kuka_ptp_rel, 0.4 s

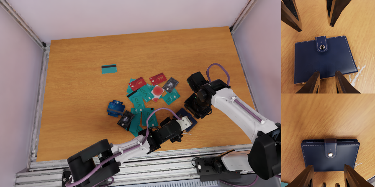R joints 18 91 62 -63 -4 70, 243 -213 74, -7 6 -100, -80 -61 2, 37. L joints -68 112 57 15 -5 -3, 194 -154 50, 35 -69 -63, -89 -45 -1, 21. Camera 68 32 864, 34 -1 -94, -9 -100 -2

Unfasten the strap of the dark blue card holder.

R: PTP_REL {A1 3.30, A2 -0.57, A3 -3.19, A4 3.00, A5 1.19, A6 3.34}
R: GRIP(37.0)
L: PTP_REL {A1 -1.32, A2 1.01, A3 -1.47, A4 4.23, A5 -3.96, A6 -2.22}
L: GRIP(2.1)
